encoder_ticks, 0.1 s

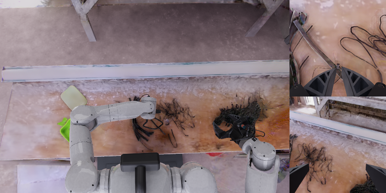R joints 11 57 -5 -129 56 33 48, 255 -410 281, 74 31 -59, 38 -92 1, 89. L joints 21 -76 5 -92 -146 13 78, 374 -50 40, 18 -2 -98, -11 -99 0, 19. Camera 42 -8 1271, 33 -2 -94, -3 -100 1
2169,2692,1987,575,2680,2418,2597,89,2286,1181,2101,1000,391,2199,2936,19

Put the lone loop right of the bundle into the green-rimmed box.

2169,2692,1987,575,2680,2418,2597,89,2293,1175,2110,1020,399,2216,2918,18
